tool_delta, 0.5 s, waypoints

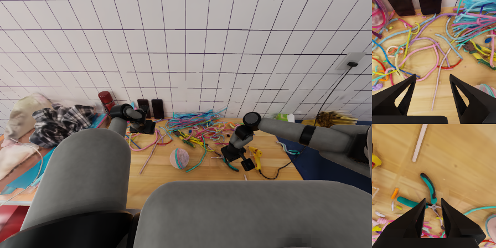R 226 577 300, 3 100 -8, -91 -1 -41, 34. L -221 498 438, 3 91 41, 100 1 -9, 74. Base. Camera 631, 0 71 70, 100 1 0

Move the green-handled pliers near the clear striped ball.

R494497503502499498501 L500500500500500500501 B500500500
